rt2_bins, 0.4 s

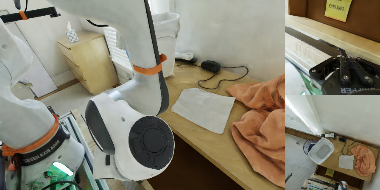R 146 -130 -46, -10 46 -88, 22 -85 -48, 0. Camera 120 -385 423, 40 68 -61, 79 -60 -15

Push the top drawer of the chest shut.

0 177 129 128 130 111 98 255
